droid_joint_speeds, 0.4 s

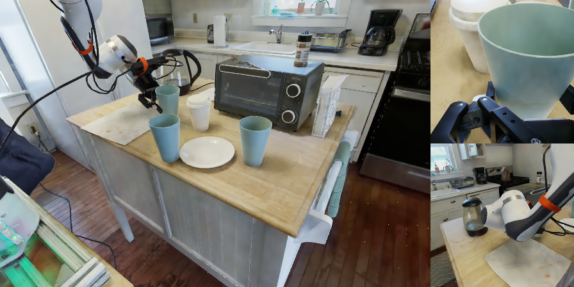R joints 12 46 14 -92 -57 89 -30, 575 26 72, -13 -86 -49, -99 15 -1, 72. Camera 11 -564 405, 70 47 -53, 54 -84 -3

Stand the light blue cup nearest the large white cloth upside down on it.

[-0.51, -0.61, 0.33, -0.40, 0.63, 0.76, -0.50, 0.64]
